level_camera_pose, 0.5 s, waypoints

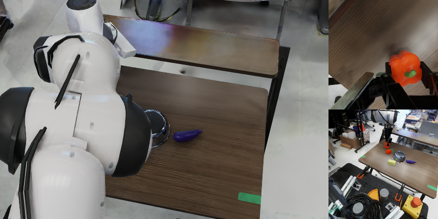R -189 927 688, 0 100 1, 59 1 -80, 45. Camera 975, 0 83 55, 100 0 0
R453732422500600501559501420045

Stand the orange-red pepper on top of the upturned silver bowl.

R468713410500600501559501419004
